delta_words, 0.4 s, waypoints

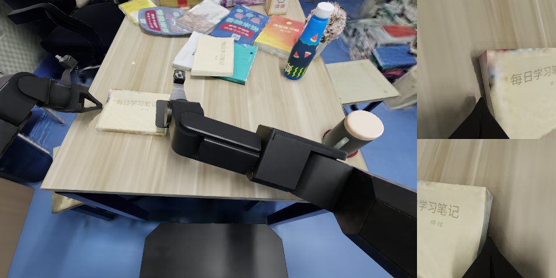R -105 436 331, -33 75 57, 94 31 15, 0. L -326 431 360, 42 82 39, 91 -34 -26, 0. Base. Camera 457, 0 87 49, 100 0 0

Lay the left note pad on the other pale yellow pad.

R down 4 near 1 tipaway 0 L down 5 near 1 tipaway 0 B500500500
